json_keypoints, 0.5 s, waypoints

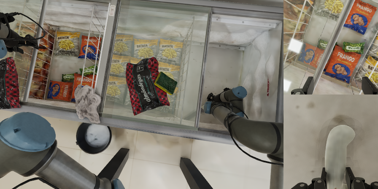R 576 -334 33, -22 24 -95, -75 -67 1, 32. L 683 738 545, -2 1 -100, 40 -91 -2, 76. Camera 462 83 1343, 9 7 -99, 14 -99 -6
{"right": {"points": [602.5, -362.5, 146.8, 595.1, -316.6, 33.2, 556.3, -351.2, 33.6]}, "left": {"points": [685.8, 736.3, 664.9, 702.5, 693.8, 543.9, 663.5, 782.0, 546.0]}}

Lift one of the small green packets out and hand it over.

{"right": {"points": [635.4, -354.3, 216.5, 629.0, -326.1, 99.6, 611.2, -335.3, 100.1]}, "left": {"points": [697.4, 691.8, 680.2, 728.7, 665.7, 557.7, 652.4, 723.4, 563.3]}}
